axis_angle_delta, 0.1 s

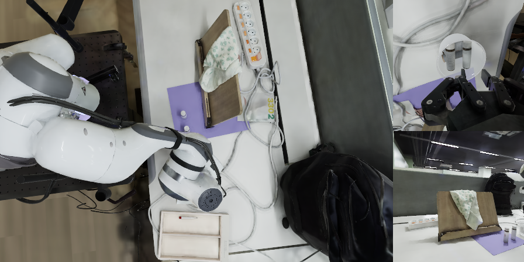R 401 -307 105, -17 32 -93, -96 16 23, 40. Camera 435 -314 1084, 1 12 -99, 99 -12 0

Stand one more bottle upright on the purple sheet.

position: 0.7 -1.3 -0.2; rotation: 0.70 -0.64 0.32 2.8; gripper: 4.0
